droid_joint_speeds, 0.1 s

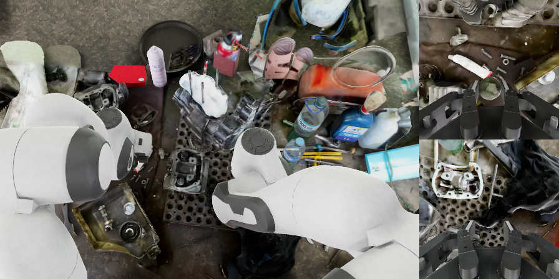R joints 16 -3 8 -162 1 158 60, 338 -103 207, -1 -1 -100, -99 -14 1, 48. L joints 1 26 0 -145 2 171 46, 438 254 95, 0 1 -100, -100 3 0, 35. Camera 60 8 1182, 40 -1 -92, 2 -100 2

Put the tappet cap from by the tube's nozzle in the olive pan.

[0.00, 0.00, 0.00, 0.00, 0.00, 0.00, 0.00, 0.43, 0.07, -0.24, 0.05, -0.71, -0.45, 0.45, -0.51, 1.00]
